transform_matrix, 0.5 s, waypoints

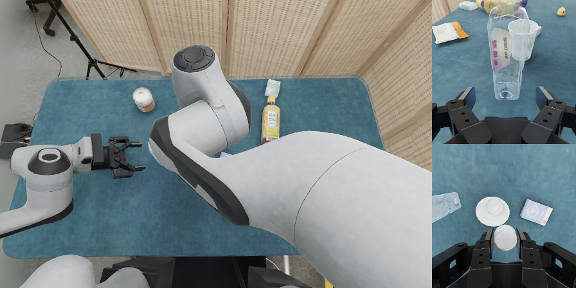R 448 61 217, -1 0 -100, 17 -98 0, 27. L 418 278 83, 31 -79 -53, -93 -36 0, 75. Camera 188 1 843, 37 3 -93, 10 -100 1
right matrix: 0.985 0.174 -0.013 0.448 0.174 -0.985 0.000 0.061 -0.013 -0.002 -1.000 0.217; gripper: 0.027
left matrix: 0.191 -0.931 0.310 0.418 -0.490 -0.364 -0.792 0.278 0.850 0.000 -0.526 0.083; gripper: 0.075

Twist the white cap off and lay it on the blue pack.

right matrix: 0.999 0.043 -0.003 0.449 0.043 -0.999 0.005 0.015 -0.002 -0.005 -1.000 0.155; gripper: 0.000
left matrix: 0.191 -0.932 0.307 0.418 -0.490 -0.361 -0.793 0.274 0.850 0.001 -0.526 0.082
